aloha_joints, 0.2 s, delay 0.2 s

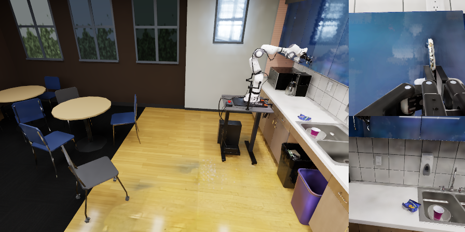R joints -16 -28 13 -129 23 158 -21, 594 -12 666, 83 2 -55, -2 100 0, 8. Camera -818 -2785 1165, -12 88 -45, 99 13 0
[-0.282, -0.481, 0.230, -2.252, 0.398, 2.751, -0.364, 0.09]

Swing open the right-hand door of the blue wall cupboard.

[-0.152, -0.815, -0.012, -2.457, 0.460, 2.536, -0.605, 0.00]
